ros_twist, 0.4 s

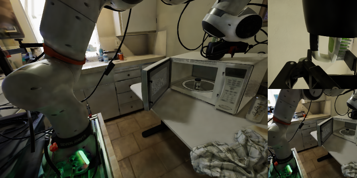R 869 42 457, 75 66 -4, -66 75 -5, 62. Camera 94 -385 468, 35 84 -41, 90 -43 -9

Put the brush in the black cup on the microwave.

twist: {linear: {x: 0.000, y: 0.000, z: -0.028}, angular: {x: 0.00, y: 0.00, z: 0.00}}
gripper: {position: 0.021}
